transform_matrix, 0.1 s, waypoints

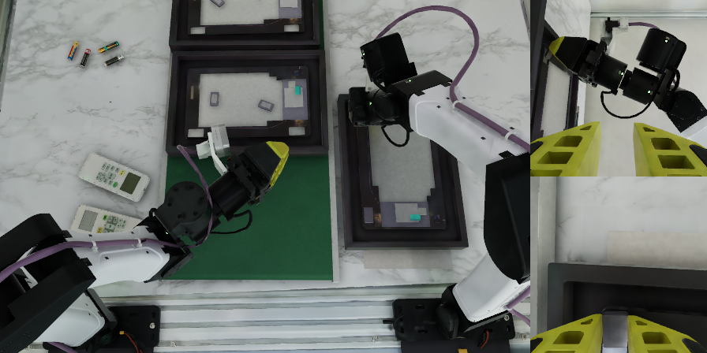R 388 -180 40, 37 10 -92, 2 -99 -10, 16. L 259 -18 166, 63 -78 -2, 1 -3 100, 19. Camera -1 -2 856, 30 2 -95, -2 -100 -3
right matrix: 0.927 0.025 0.374 0.388 -0.014 -0.995 0.099 -0.180 0.375 -0.097 -0.922 0.040; gripper: 0.016
left matrix: 0.777 0.008 0.629 0.259 0.629 -0.025 -0.777 -0.018 0.010 1.000 -0.024 0.166; gripper: 0.019

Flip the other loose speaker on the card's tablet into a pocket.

right matrix: 0.928 0.030 0.372 0.384 -0.009 -0.995 0.103 -0.184 0.373 -0.099 -0.923 0.038; gripper: 0.014
left matrix: 0.776 0.013 0.630 0.259 0.630 -0.028 -0.776 -0.018 0.008 1.000 -0.030 0.166; gripper: 0.020
